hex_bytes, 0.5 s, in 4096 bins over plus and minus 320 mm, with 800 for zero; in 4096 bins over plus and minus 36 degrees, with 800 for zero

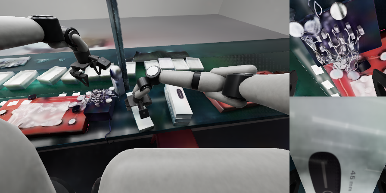R -41 492 394, -5 98 17, -94 1 -34, 88. L -247 305 420, 0 100 0, -30 0 -95, 89. Base. Camera 519, -1 72 70, 100 1 0

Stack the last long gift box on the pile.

7FE804800800800800448800800800800800800025800800800
